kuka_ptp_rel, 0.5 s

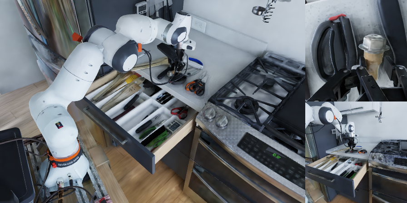R joints 9 43 13 -74 -8 113 18, 687 228 22, -8 0 -100, -5 100 0, 35. Camera 33 -660 873, 35 61 -71, 87 -50 0

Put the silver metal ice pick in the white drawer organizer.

PTP_REL {A1 0.00, A2 -0.08, A3 -0.06, A4 -0.24, A5 0.04, A6 0.16, A7 -0.03}
GRIP(35.6)
